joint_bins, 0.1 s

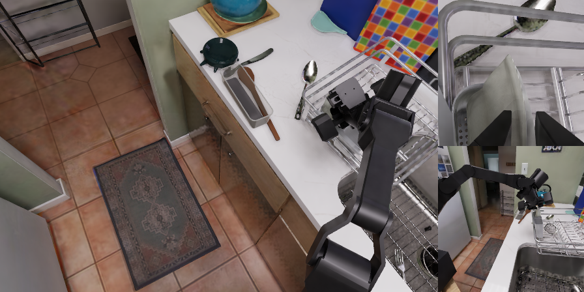R joints -59 131 120 -32 -22 -53, 487 374 413, 38 68 -63, 90 -11 42, 10. Camera -9 150 982, 25 42 -87, 87 -50 1

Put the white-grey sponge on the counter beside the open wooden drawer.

128 126 129 127 128 127 22
